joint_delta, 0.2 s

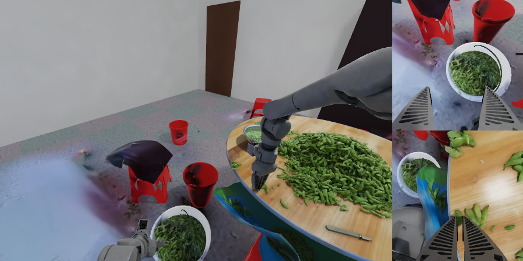R joints 58 -21 -152 -65 132 -53 4, 554 -259 17, 1 0 -100, 36 -93 0, 12. L joints 67 1 0 -103 1 55 1, 435 249 -223, 50 4 -87, 0 -100 -4, 118. Base. Camera 44 25 624, 87 0 -50, 0 -100 -1

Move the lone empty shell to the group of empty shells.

R500500500500500500500513 B500500500
